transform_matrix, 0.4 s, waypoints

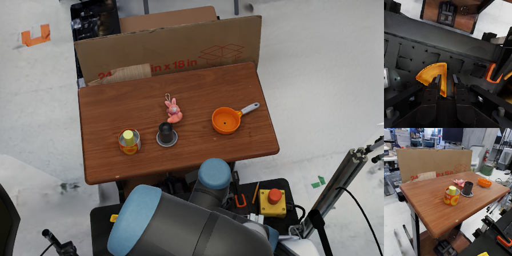R 325 -32 26, 0 -1 -100, 30 -95 1, 20. Camera -124 81 1364, 48 -6 -88, -13 -99 0
matrix: 0.953 0.303 0.003 0.325 0.303 -0.953 -0.007 -0.032 0.001 0.007 -1.000 0.026; gripper: 0.020

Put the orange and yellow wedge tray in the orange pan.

matrix: 0.953 0.302 0.002 0.325 0.302 -0.953 -0.006 -0.031 0.000 0.006 -1.000 0.017
